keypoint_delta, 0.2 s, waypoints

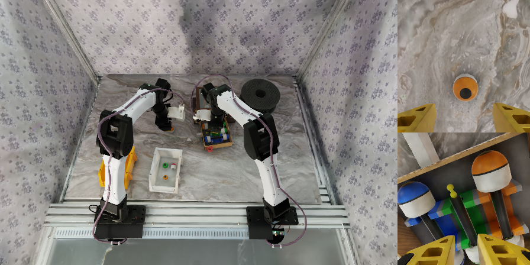R 75 883 518, -1 100 -3, 19 3 98, 18. L -144 887 545, 21 98 1, 0 1 -100, 46. Camera 952, 0 87 49, 100 0 0

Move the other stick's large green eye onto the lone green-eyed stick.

R504472503471499528494497509 L499505499501500494499500503
